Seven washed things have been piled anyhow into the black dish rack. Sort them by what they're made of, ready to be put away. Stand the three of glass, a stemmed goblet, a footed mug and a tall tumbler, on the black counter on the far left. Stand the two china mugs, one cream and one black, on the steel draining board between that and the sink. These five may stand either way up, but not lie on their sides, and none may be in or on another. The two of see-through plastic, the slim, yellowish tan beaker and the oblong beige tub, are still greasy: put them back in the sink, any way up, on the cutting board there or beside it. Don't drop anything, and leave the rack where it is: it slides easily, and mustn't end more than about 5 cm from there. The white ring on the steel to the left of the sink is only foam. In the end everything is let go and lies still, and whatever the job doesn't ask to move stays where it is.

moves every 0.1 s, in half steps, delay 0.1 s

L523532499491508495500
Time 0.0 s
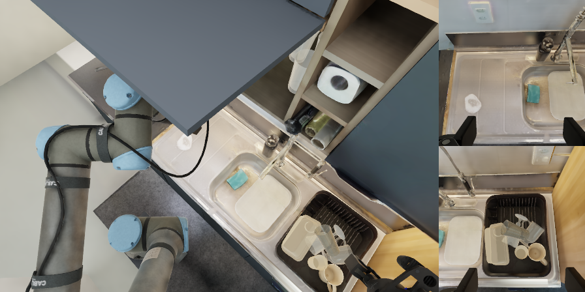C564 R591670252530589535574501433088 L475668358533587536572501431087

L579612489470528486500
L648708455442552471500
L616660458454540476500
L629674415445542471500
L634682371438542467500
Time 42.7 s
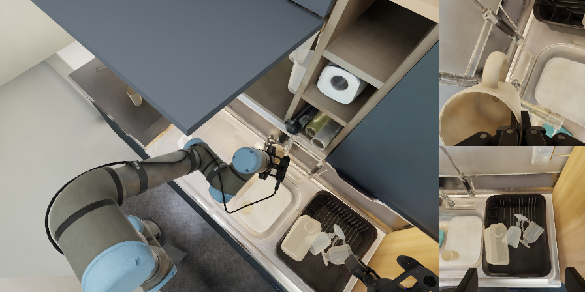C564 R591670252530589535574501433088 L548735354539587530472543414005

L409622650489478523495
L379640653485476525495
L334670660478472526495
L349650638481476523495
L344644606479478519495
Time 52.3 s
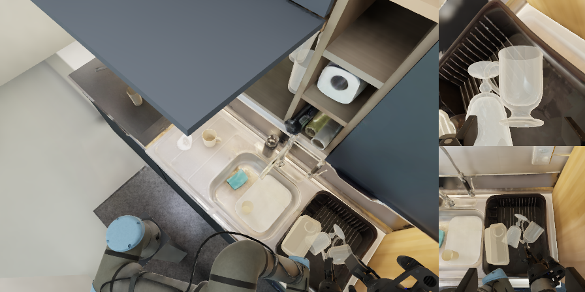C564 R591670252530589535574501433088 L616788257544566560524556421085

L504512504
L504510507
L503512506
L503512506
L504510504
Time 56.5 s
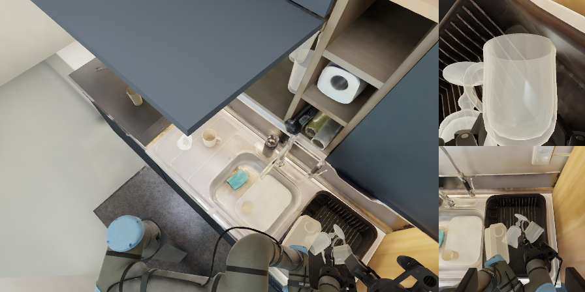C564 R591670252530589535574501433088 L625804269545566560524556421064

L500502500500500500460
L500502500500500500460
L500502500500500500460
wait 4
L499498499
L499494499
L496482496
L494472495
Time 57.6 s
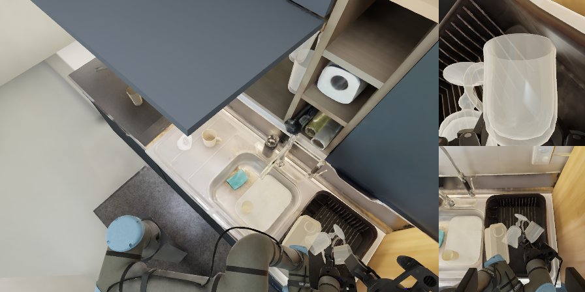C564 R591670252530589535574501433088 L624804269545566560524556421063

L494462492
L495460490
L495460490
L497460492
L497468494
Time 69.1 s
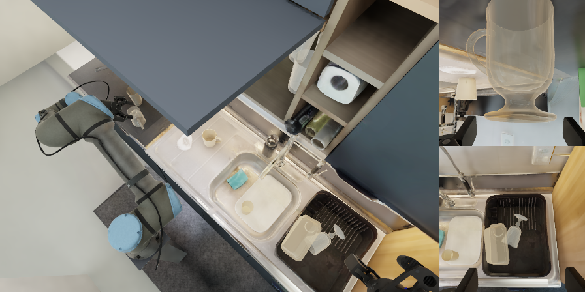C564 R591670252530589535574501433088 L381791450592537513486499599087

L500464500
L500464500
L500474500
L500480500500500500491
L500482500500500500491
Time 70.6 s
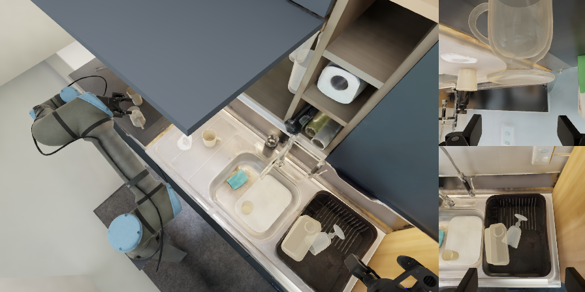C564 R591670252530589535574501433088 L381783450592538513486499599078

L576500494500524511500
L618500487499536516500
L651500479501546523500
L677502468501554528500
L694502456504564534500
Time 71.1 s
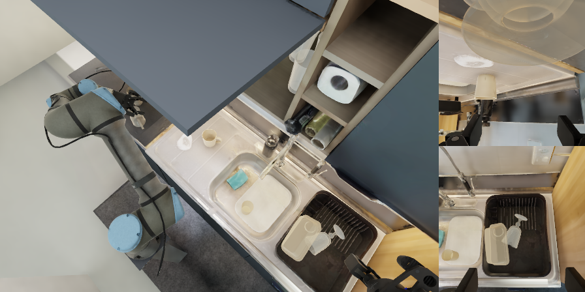C564 R591670252530589535574501433088 L408783446586550487515499599078

L703502443507570539500
L707500430511574543500
L707496422517576546500
L701492414522578550500
L694486410527580550500
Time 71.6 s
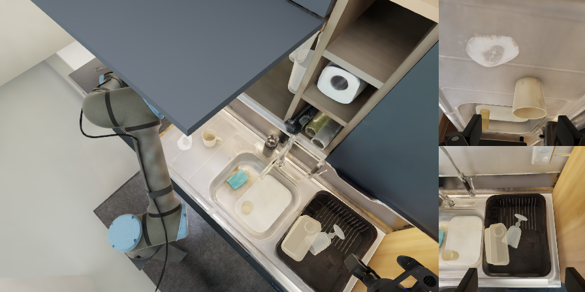C564 R591670252530589535574501433088 L455782430544577454568505573078

L685476407533578550500
L678466406540576548500
L671454402547572546500
L663442401551568542500
L658430398554564536500
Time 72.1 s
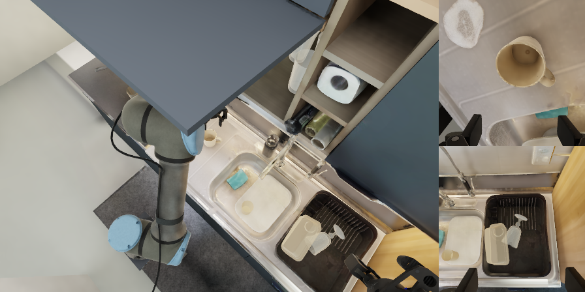C564 R591670252530589535574501433088 L496774408485596475594522527078

L649420396556560528500
L639412392556556522500
L628408389556550516500
L612406388553542511500
L598410389550538505500
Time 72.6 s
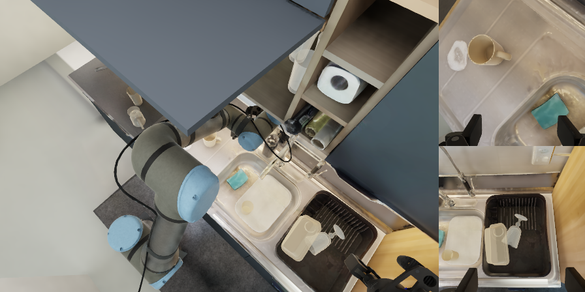C564 R591670252530589535574501433088 L527754383469591528594533498078

L581414395544532500500
L565424407538528497500
L548436422531520496500
L533454441521516498500
L518472463513508498500
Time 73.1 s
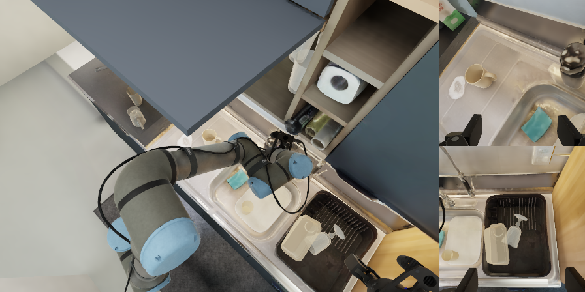C564 R591670252530589535574501433088 L541739364478579557593534489078

L507488484506504500500
L503496497
hold
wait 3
L518506492499504501500
L563520474500516506500
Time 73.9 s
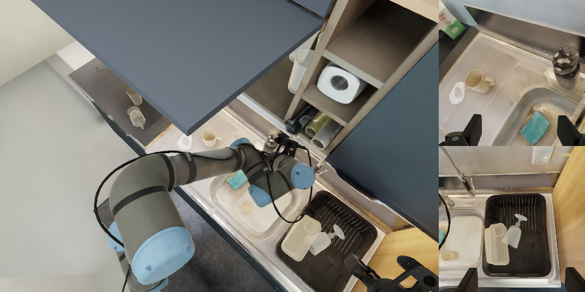C564 R591670252530589535574501433088 L543736361480577561593534488078

L622544442499532513500
L679570402501546520500
L713598357501556525500
L725624311505564530500
L640586368504542520500
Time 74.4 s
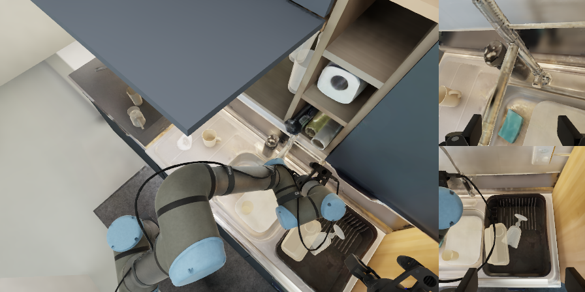C564 R591670252530589535574501433088 L583753336491574567576548457078

L628596345505542518500
L625616310505548521500
L609604331505542518500
L576600339506536517500
L562600334508536515500
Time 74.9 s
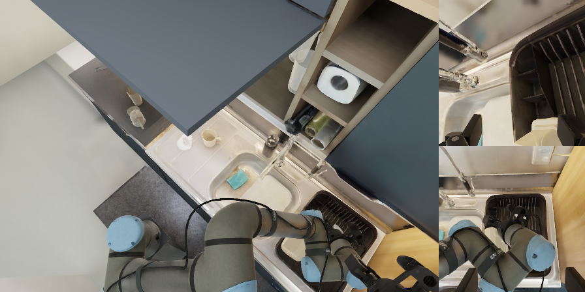C564 R591670252530589535574501433088 L607773302502571570553559439078

L565620304509542519500
L531578376505526513500
L512536446503512506500
L501508487
hold
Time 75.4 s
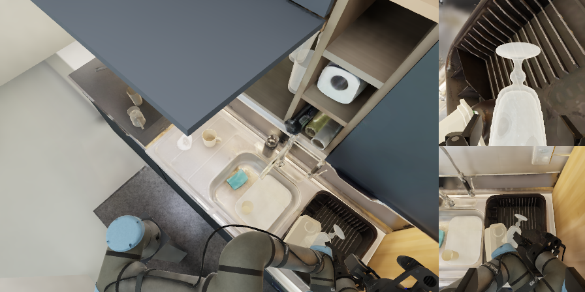C564 R591670252530589535574501433088 L616790274511568572533566432078

hold
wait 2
L500510508
L501518517497500500500
L501516517
L501518517
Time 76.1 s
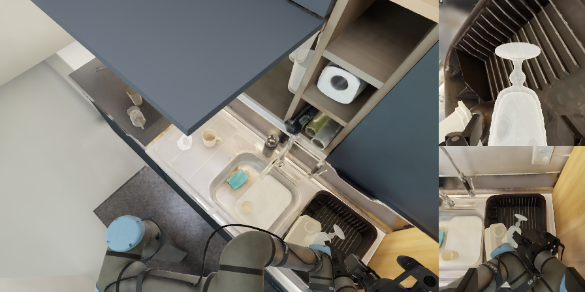C564 R591670252530589535574501433088 L616792276512569572533565432078

L502520518
L504526525
L505524527
L504518520
L504516520
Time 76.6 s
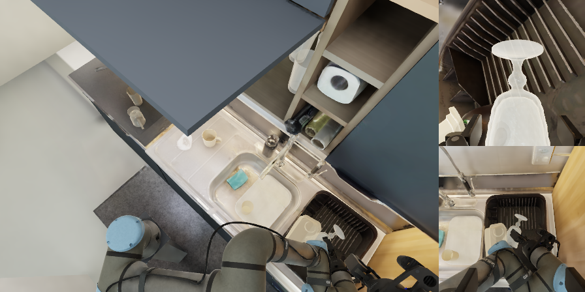C564 R591670252530589535574501433088 L617797280511569571533565432078

L504518520
L504524525
L504524525
L504518520
L503516517
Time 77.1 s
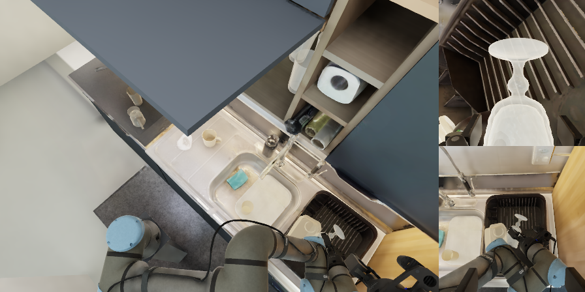C564 R591670252530589535574501433088 L617801284511569571533565432078

L503514514
L502514515
L502510513
L502506510
L502506507
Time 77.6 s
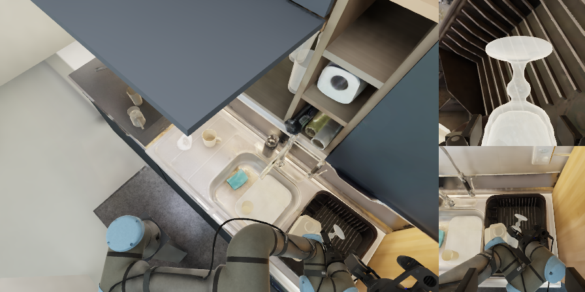C564 R591670252530589535574501433088 L618803287511569571533565432078

L502504504500500500460
L501502501500500500460
L501500501500498500460
L501502501499498499460
L501502501499500499460
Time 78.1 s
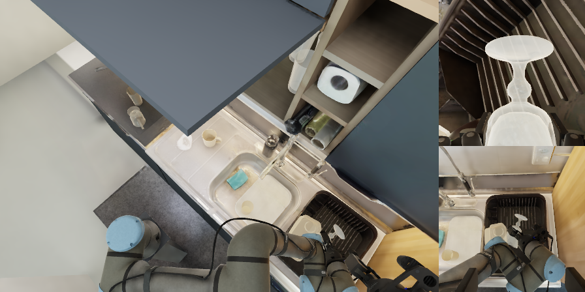C564 R591670252530589535574501433088 L618804287511569571534565432061

L499502501500500500460
L497502500
hold
hold
hold
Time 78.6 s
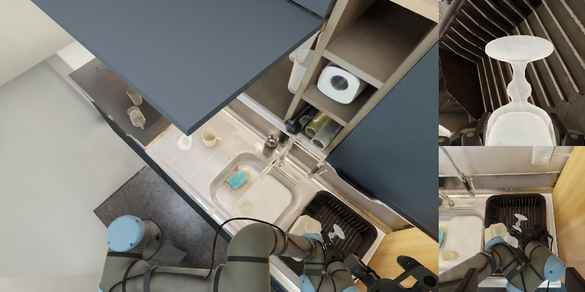C564 R591670252530589535574501433088 L618804288511569571534565432061

L503498500499500499490
L507496498496500496490
L515492495491498492490
L522490494488496489490
L529486492487496485490
L534484493487496482490
L528482496488496483490
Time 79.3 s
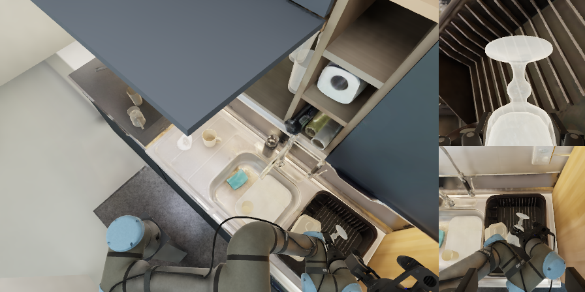C564 R591670252530589535574501433088 L622803286515574566539557428061

L528482496488496486490
L530480495488498486490
L531480496487498485490
L521484498492498488490
L520480499491496489490
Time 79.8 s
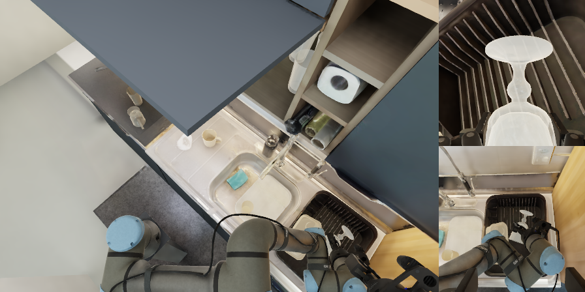C564 R591670252530589535574501433088 L627802285522578559546545424061

L523476496491496489490
L530470495488496486490
L521476498494498489490
L515472498495498490490
L511466500496498493490
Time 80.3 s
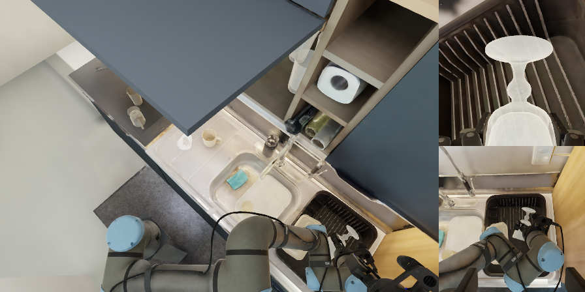C564 R591670252530589535574501433088 L631799284526580554551536422061

L514458500496498493490
L513460501496498493490
L510472501
L507482501
L504492501
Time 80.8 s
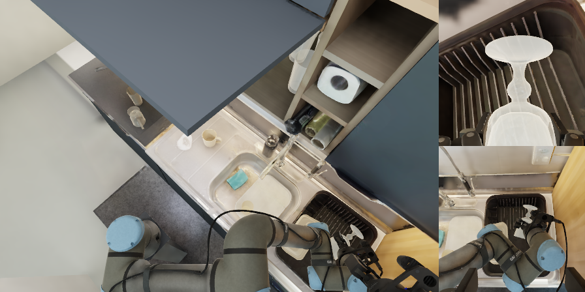C564 R591670252530589535574501433088 L633793283529580552553532421061

L504492501
L503492503
L503492503
L501494501
L501494501
L501496501
hold
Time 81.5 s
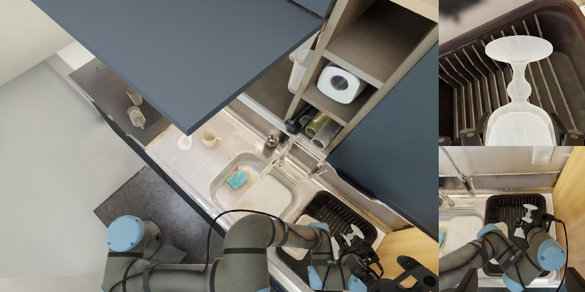C564 R591670252530589535574501433088 L634792283529580552553532422061

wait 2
L488468486497504503490
L455402458492512503490
L418348429486520506490
L416362432487520505490
L453430462493510502490
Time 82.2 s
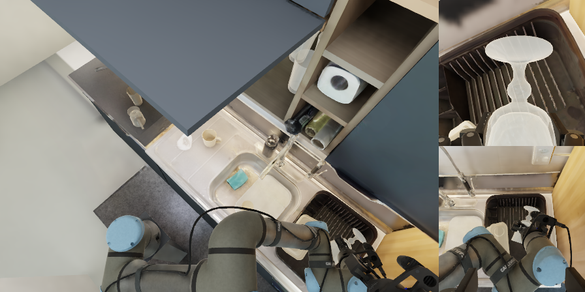C564 R591670252530589535574501433088 L624774276531583546547528416061

L487486488
L500504497
L498504496
L498504496
L500504497
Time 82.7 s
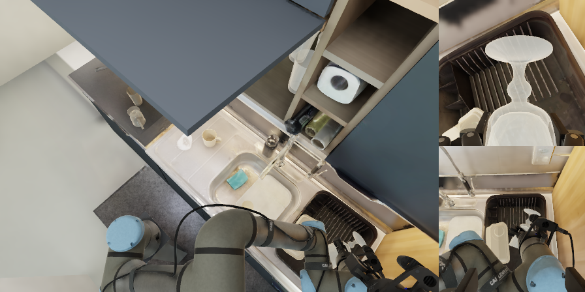C564 R591670252530589535574501433088 L621768273532584543544527414061

hold
hold
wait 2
L491492524500500503490
L462472588503500508490
L414442677506498517490
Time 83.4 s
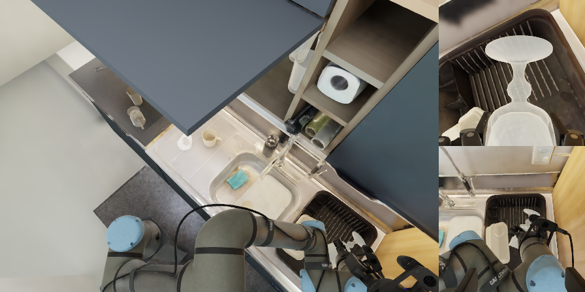C564 R591670252530589535574501433088 L620768275531585543544528414061

L356414751508494524490
L390438677505496518490
L351436686504496523490
L288434707501496528490
L310438684502494524490
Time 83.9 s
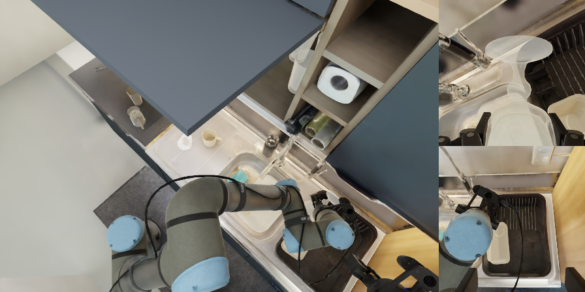C564 R591670252530589535574501433088 L584752327512587548540540417061

L287450649499494524490
L242460634495496528490
L271462617495496523490
L286476571492496520490
L275490545491496522490
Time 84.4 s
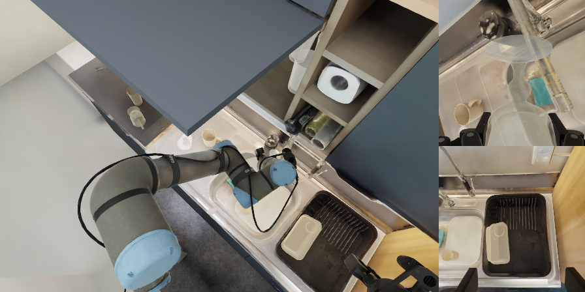C564 R591670252530589535574501433088 L539743353496589545535544417061

L221492538488494527490
L294502507489496520490
L373504496492498512490
L445504498496500504490
L487500499
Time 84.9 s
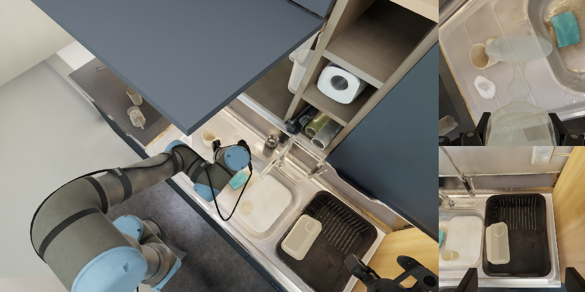C564 R591670252530589535574501433088 L493743358481591538531542415061

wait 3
L497500509500498503490
L490500534499496507490
L480504571498494517490
L466510610494492527490
L450518642490490534490
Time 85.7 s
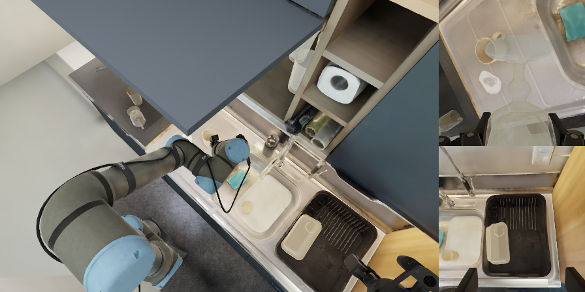C564 R591670252530589535574501433088 L491743366474589536530543415061

L431526668484488540490
L410538684480488545490
L391552693478488547490
L367568696473488549490
L348580689469488548490
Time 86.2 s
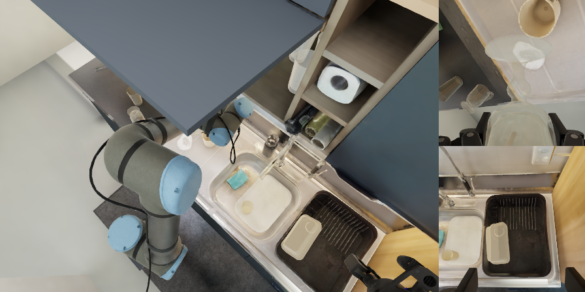C564 R591670252530589535574501433088 L472751406442579521524540412061

L331594676463490545490
L319604656460492542490
L312612634459492538490
L314612608460492534490
L325610585460494528490
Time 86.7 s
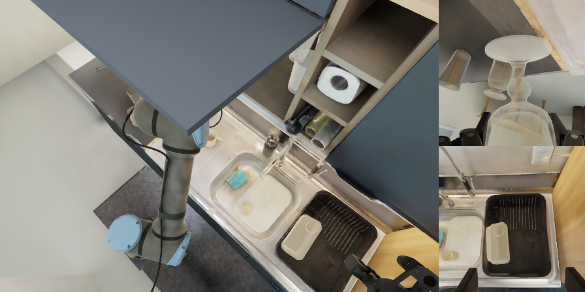C564 R591670252530589535574501433088 L433774443418557495520520404061

L344602562464496524490
L368588541470496518490
L400568525478496512490
L438542514485498508490
L473518505494500503490
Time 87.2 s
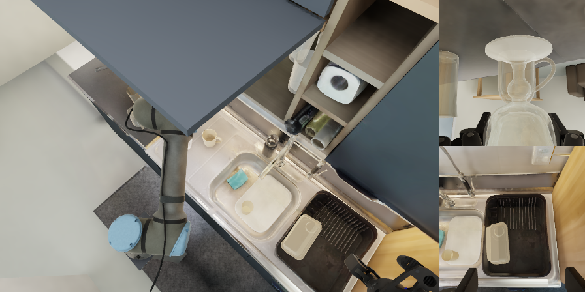C564 R591670252530589535574501433088 L401794456411540479522499402061

L493504499
hold
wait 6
L500512500
L500524500
L500534500497500500490
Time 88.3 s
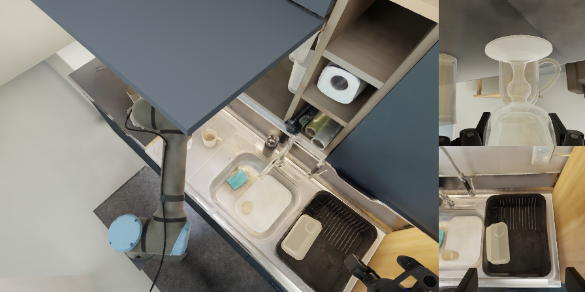C564 R591670252530589535574501433088 L400796456410540480522499402061

L500526500
L500520500
L500520500
L500520500
L500518500
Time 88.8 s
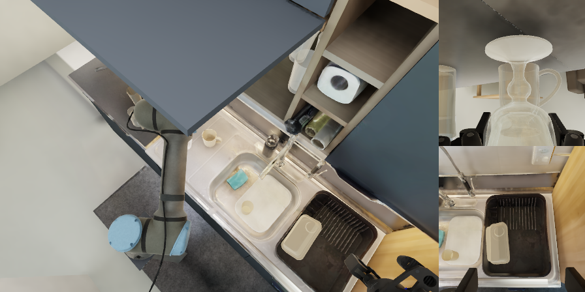C564 R591670252530589535574501433088 L400801456410539479522498402061

L501512499
L501510499
L501506499500500500524
L501506499500500500524
L500506500500500500524
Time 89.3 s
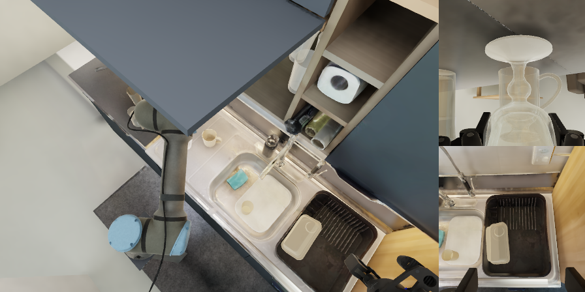C564 R591670252530589535574501433088 L400802456410539479522498402064

L501504499500500500518
L500504500500500500505
hold
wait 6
L507496501
L514494502
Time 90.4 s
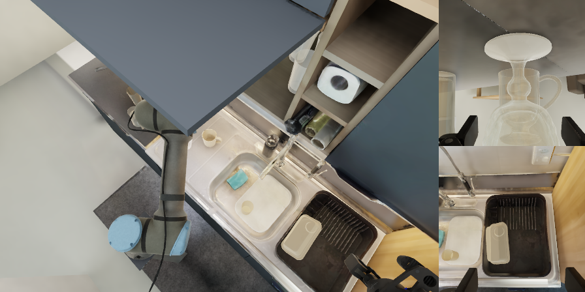C564 R591670252530589535574501433088 L400802456410539479522498402085

L519492504
L517492505
L514492502
L514494502
L513494501
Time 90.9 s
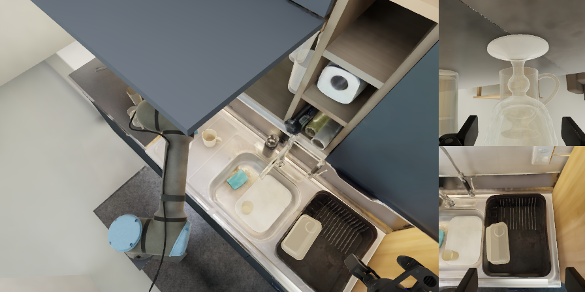C564 R591670252530589535574501433088 L403801456410539479522498402085

L513492504
L511494502
L510494504
L509496503
L507496501
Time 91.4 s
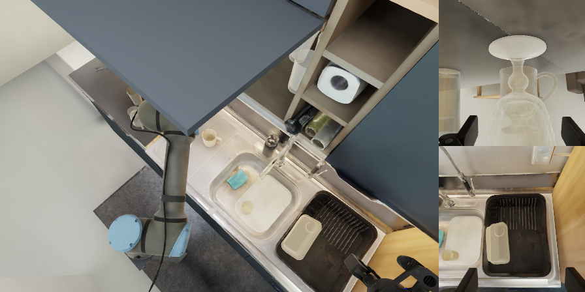C564 R591670252530589535574501433088 L405800457410539479522498402085

L507498501
L507498501
L507498501
L507498498
L506498500
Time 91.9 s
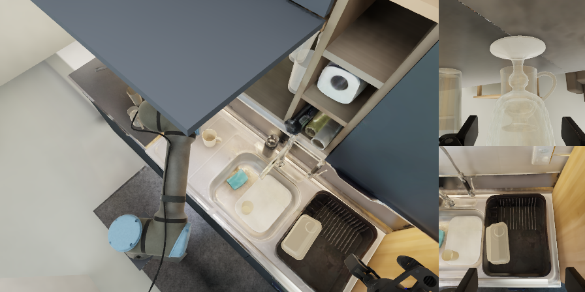C564 R591670252530589535574501433088 L407799457410539479522498402085

L507498501
L507496501
L507498501
L506498500
L507496501
